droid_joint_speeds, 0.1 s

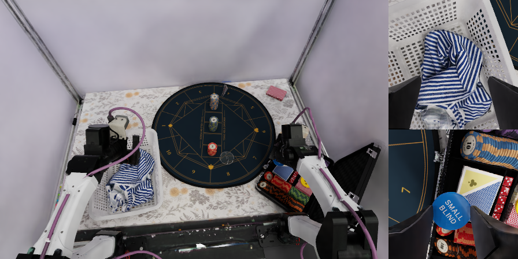R joints -3 68 44 -35 14 25, 266 -344 95, 49 -26 -83, -52 -85 -4, 49. L joints -9 67 58 -37 7 4, 306 245 185, 67 -22 -71, -28 -96 3, 88. Camera -101 15 930, 54 -3 -84, -9 -100 -2

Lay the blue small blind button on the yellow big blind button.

[-0.68, 0.01, 0.00, -0.26, 0.30, 0.67, 0.58, 0.00, 0.00, 0.00, 0.00, 0.00, 0.00, 0.00]
